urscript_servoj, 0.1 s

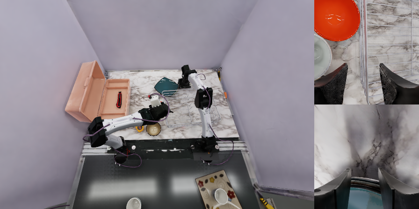R joints 11 147 133 -59 4 98, 555 -170 25, 30 0 -95, -95 -4 -30, 40. L joints -67 80 61 -32 -36 -66, 220 8 164, 75 -22 -62, 5 -92 38, 50. Camera -167 41 950, 49 0 -87, -1 -100 0
servoj([0.1907, 2.5581, 2.3261, -1.0284, 0.0649, 1.7088]) # right
rq_move(142) # right
servoj([-1.1660, 1.3978, 1.0684, -0.5559, -0.6284, -1.1457]) # left
rq_move(114) # left

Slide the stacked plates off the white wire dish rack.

servoj([0.2675, 2.5477, 2.2900, -0.9555, 0.0616, 1.7717]) # right
rq_move(145) # right
